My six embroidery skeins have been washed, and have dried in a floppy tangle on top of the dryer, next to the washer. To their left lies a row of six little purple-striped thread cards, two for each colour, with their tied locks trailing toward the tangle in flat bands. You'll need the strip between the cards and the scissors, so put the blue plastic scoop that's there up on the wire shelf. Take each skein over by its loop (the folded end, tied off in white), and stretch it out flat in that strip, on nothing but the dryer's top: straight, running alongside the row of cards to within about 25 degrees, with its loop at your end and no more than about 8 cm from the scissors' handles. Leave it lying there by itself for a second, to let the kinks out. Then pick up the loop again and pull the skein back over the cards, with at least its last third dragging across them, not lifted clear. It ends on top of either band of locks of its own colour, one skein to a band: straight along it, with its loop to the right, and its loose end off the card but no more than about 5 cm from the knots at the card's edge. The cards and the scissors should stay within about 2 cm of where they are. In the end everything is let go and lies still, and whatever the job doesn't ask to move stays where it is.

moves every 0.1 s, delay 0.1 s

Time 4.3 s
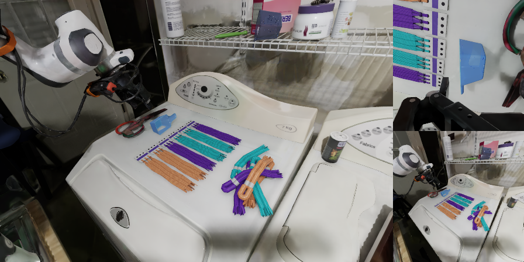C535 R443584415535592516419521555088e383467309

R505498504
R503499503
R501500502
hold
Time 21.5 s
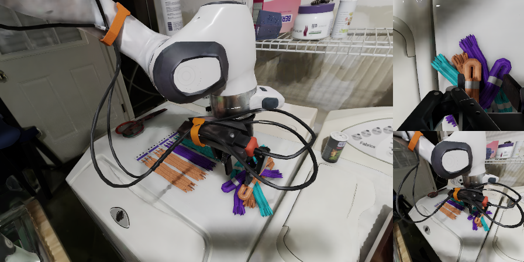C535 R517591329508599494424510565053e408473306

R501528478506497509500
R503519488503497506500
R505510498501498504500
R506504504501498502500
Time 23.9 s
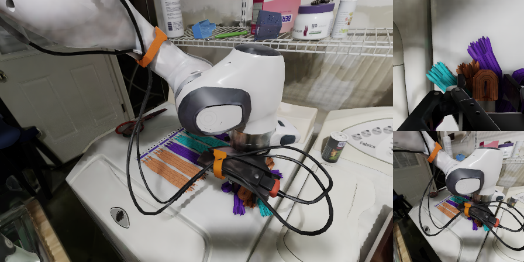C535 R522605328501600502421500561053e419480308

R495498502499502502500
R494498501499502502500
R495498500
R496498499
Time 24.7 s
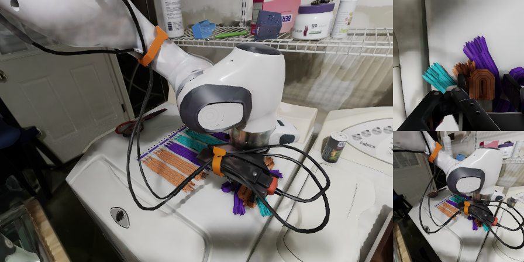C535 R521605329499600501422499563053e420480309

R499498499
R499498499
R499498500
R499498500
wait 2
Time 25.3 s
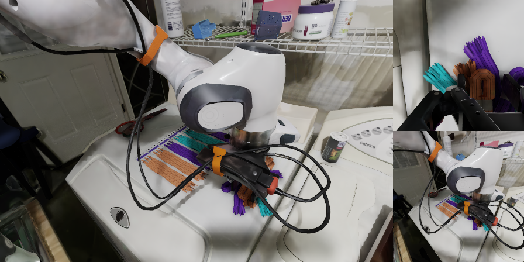C535 R521605329499600501422499563053e419480309

hold
hold
R499501499
R499501499
R499501499
R499501499
R499501499
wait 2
R499501499500500500460
R499501500500500500460
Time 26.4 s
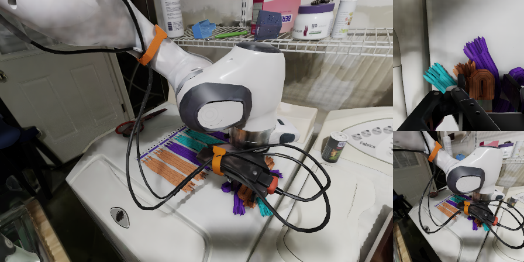C535 R521605328499600501422499563051e419480308

R500500500500500500460
R500500500500500500460
R501500500500500500469
R501500500500500500469
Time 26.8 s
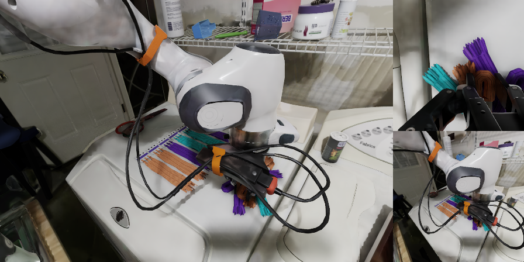C535 R520605328499600501422499563031e419480308

R502496501500500500469
R503492503
R505480506
R508470509
R512455515
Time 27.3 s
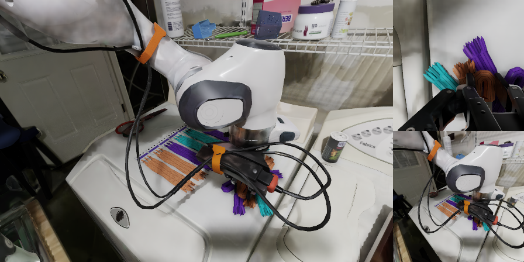C535 R521603329499600501422499562031e418479308

R516444519
R519435521
R521430523
R521432522499501500490
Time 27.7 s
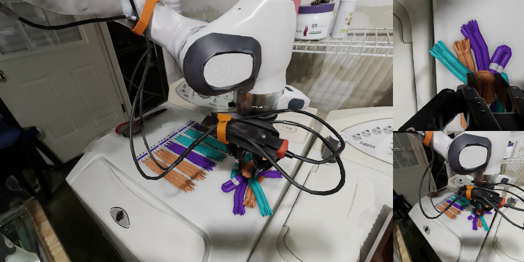C535 R524587333499600501422499562031e415477308

R521435522
R519446520
R518455518
R516469514
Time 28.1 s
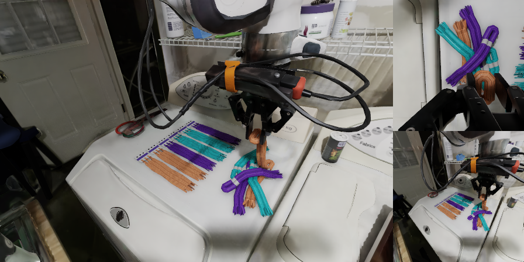C535 R528567339500600501422499563031e414477308

R514480511
R513492508
R512500507
R511505506
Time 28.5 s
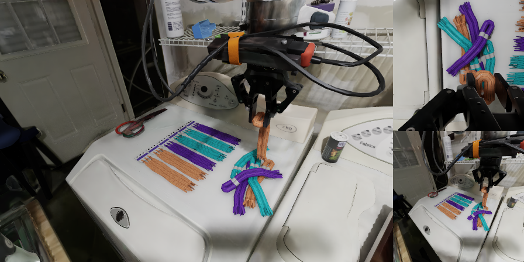C535 R529559340500600501422499563031e414477308

R510505506
R509505506
R508503506
R507503505
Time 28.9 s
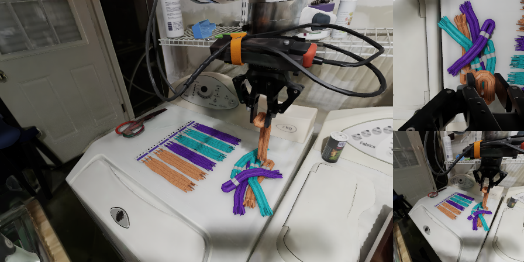C535 R530559341500600500422499563031e415478309

R506502504
R503501502
hold
hold
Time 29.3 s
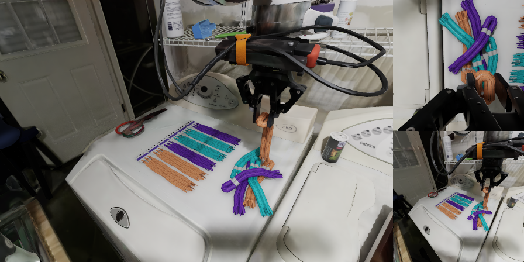C535 R532560342499600500422500563031e417479310

R499498499
R498499499
R498499500
R498500500
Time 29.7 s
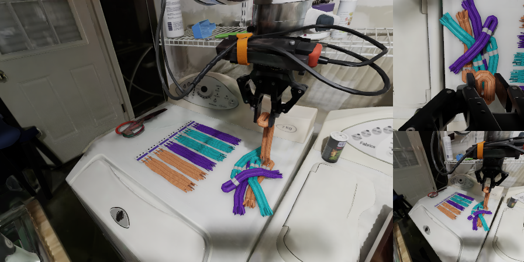C535 R532560342499600500422500563031e417479310

R498500501
R498500500
R498500500
R498500500
R498500500
R498500500
R498500500
R498500500
R498500500
R498500500
R494500505
R491500510
R483500524
R476499535
R466499552
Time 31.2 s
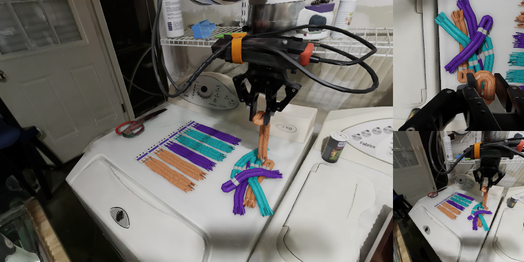C535 R529560345499600500422499563031e416478311

R458499563
R453500571499501498490
R451500573
R452501572499502497490
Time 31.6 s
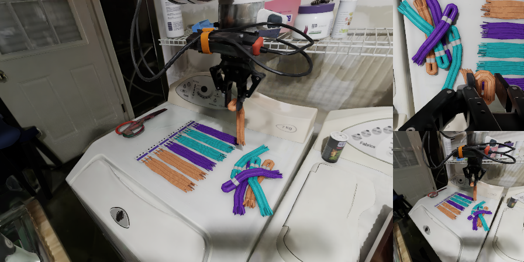C535 R516560365497600500422497563031e411476314

R454501571499502497490
R456501569499502497490
R458501570499502497490
R458501571498501496490
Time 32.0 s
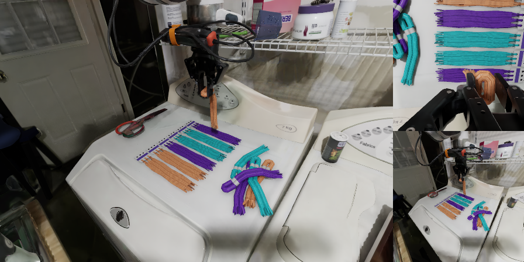C535 R499560388496600500423497564031e406475318

R459501572498501496490
R461501575499501497490
R464502577499502497490
R468506575499502497490
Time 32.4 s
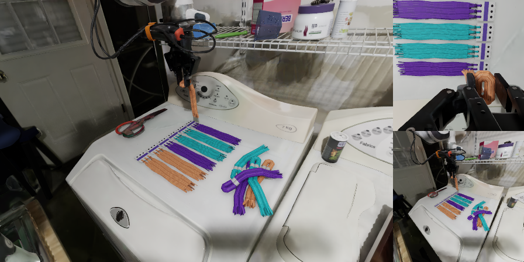C535 R482559410497600500423497564031e402476323

R471511572498502498490
R475522558497501499490
R479531546497501499490
R483543522497501499490
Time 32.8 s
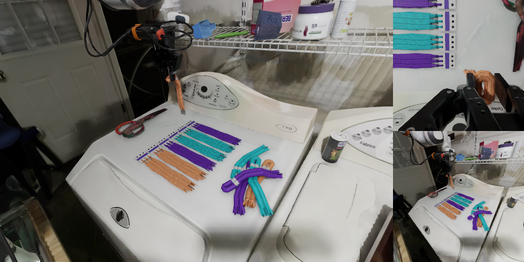C535 R468562429497600500424498565031e402479330

R485550504497501499490
R483555485
R478556470498501499490
R471554459
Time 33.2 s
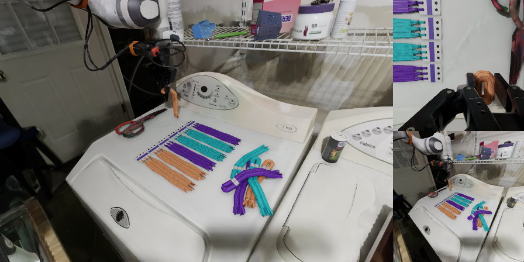C535 R461576430495600497424498565031e402481333

R464550452499500499490
R460545449
R458543447500500498490
R459539449500500498490
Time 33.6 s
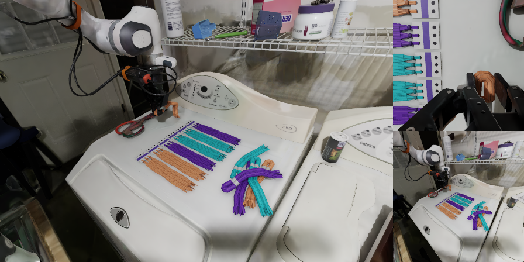C535 R451593418493600494425499566031e399477329

R461536452
R468528460
R474521467501500498490
R483512478
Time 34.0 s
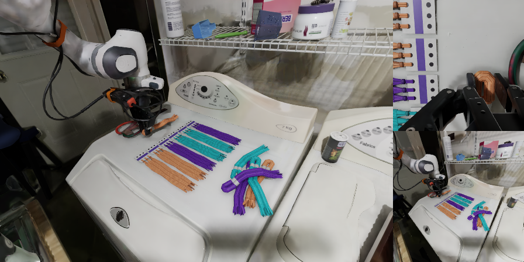C535 R440605404492599492425500566031e394474323

R489505487
R496500496503500498490
R499498501503500498490
R501498503502500498490
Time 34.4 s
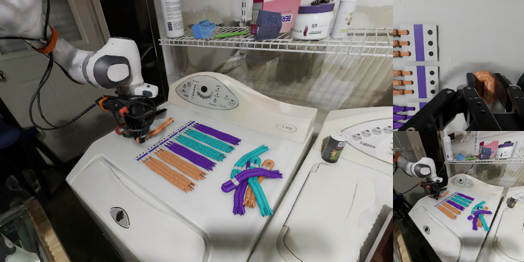C535 R436608398492599491425500566031e392472321

R501498505
R502498505502500498514
R502499504502500498511
R502492502503500497511
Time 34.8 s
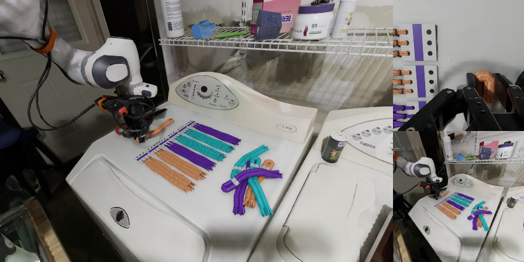C535 R436608399493600493425500566034e392472320

R502485501504500496505
R502479499505500495500
R502475498506500494500
R501481496504500495500
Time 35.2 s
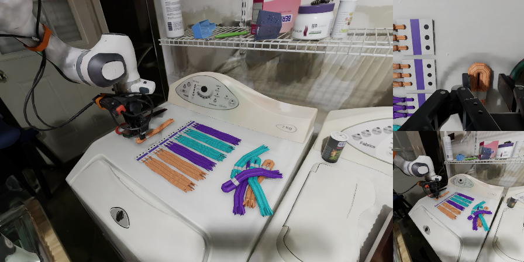C535 R436604400496600497425499566042e390470318

R501488495502500497500
R501495495
R502500497
R503502498
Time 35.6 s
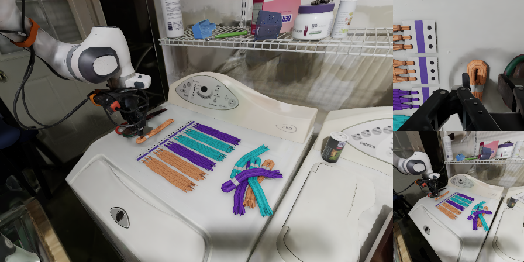C535 R435600400499600501425499566042e387469313

R503502499
R503502500
R503501500
R502501500
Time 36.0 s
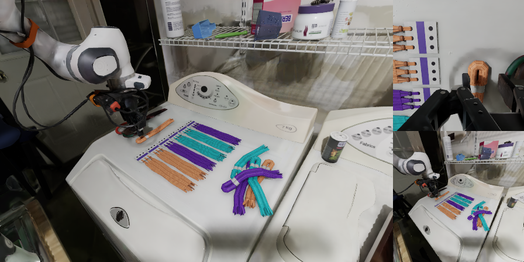C535 R436600399499600500425499566042e387469313

R502501501
hold
hold
R500501502
R500501502
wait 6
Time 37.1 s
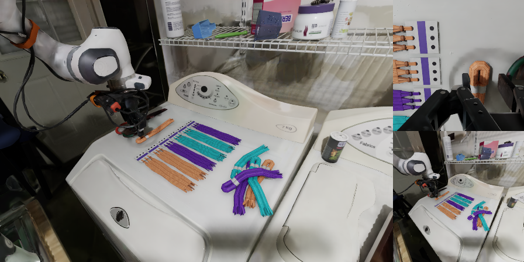C535 R436600399500600500425500566042e387469313

hold
hold
hold
hold
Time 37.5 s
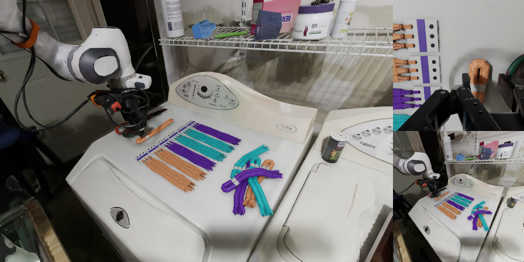C535 R436600399500600500425500566042e388469314

hold
R500507500
R500513501500502500500
R500519502
R500523503500503500500
R500521502
R500518501
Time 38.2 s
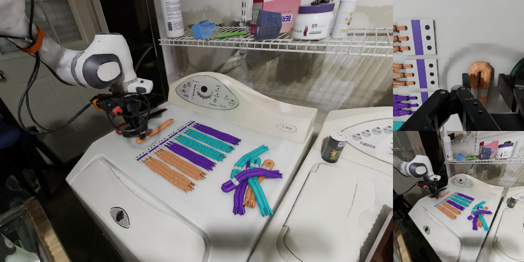C535 R436605400499600500426500568042e389470316

R501512501
R501506500
R501502500
hold
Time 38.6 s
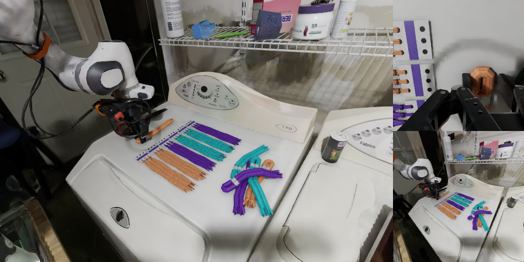C535 R436609400499600500427500568042e391471319

R501500500
hold
hold
hold
R500501499500500499460
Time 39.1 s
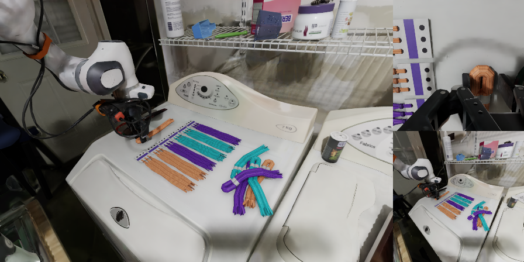C535 R436609400499600500427500568042e391471319

R500501499500500499460
R499501498500500500462
R499501498500500500469
R498494491500497500470
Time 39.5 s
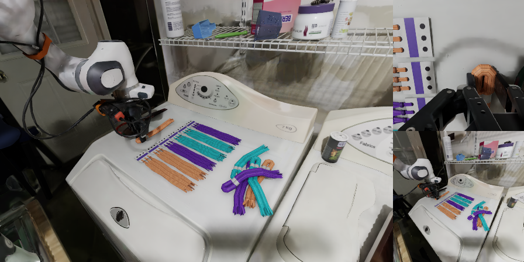C535 R437609401500600500427500568030e391471319

R497486484500493500470
R495474468500480500490
R494463454500468500490
R493461446500456500490
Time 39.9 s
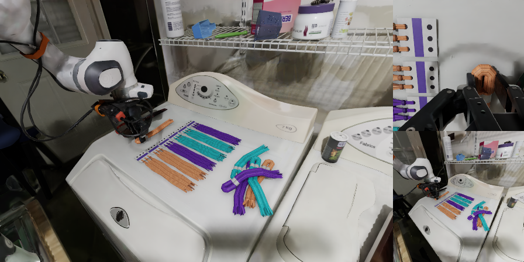C535 R437607398500600500421500561030e389470316

R491463443500450501490
R489472447500446501490
R488480452500444501490
R490487457499443502490
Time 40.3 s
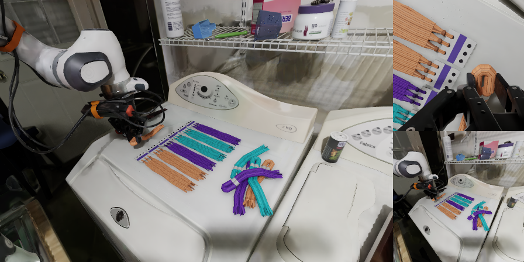C535 R437599385501600500401501517030e382466303

R491491460499442502490
R499492462499442501490
R506492462500443501490
R521491464500452501490
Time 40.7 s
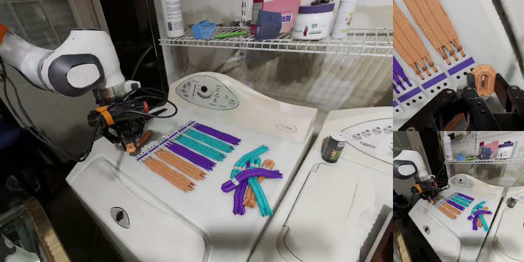C535 R437598374501600499408501461030e379466295

R534490466500460502490
R544492469500472502490
R550495471500481502490
R554501472500488501490
